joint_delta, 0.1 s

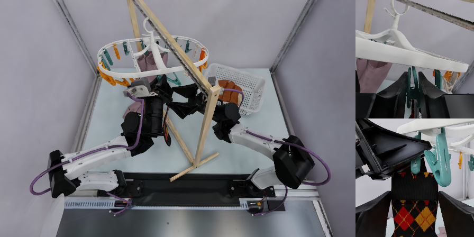R joints 43 82 49 66 -26 26, 245 47 406, 24 83 50, 97 -20 -13, 74. L joints -63 67 59 45 -56 9, 271 88 471, 94 -2 35, -15 -92 36, 17. Camera -185 19 967, 51 2 -86, 1 -100 -2

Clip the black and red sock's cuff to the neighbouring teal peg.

R503499513485506495459 L500500500500500500486
